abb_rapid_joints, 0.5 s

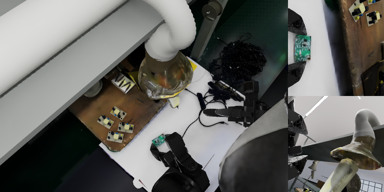R joints -13 -56 106 -110 -115 -60 72, 183 -83 219, 59 68 44, 52 9 -85, 48. L joints 129 139 52 -120 70 -23 76, 259 61 15, 68 -17 -72, -25 -97 0, 57. Camera 191 226 855, 27 -29 -92, -73 -69 0
T_ROB_R: MoveAbsJ [-13.4,-55.6,106.2,-110.5,-114.6,-59.6,71.9], vmax, fine, tool0;
T_ROB_R: g_MoveTo 47.8;
T_ROB_L: MoveAbsJ [129.2,139.3,52.3,-120.5,69.5,-22.6,76.2], vmax, fine, tool0;
T_ROB_L: g_MoveTo 57.3;

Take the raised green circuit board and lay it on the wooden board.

T_ROB_R: g_MoveTo 48.9;
T_ROB_L: MoveAbsJ [130.2,138.6,53.1,-120.7,69.4,-22.1,76.0], vmax, fine, tool0;
T_ROB_L: g_MoveTo 74.0;
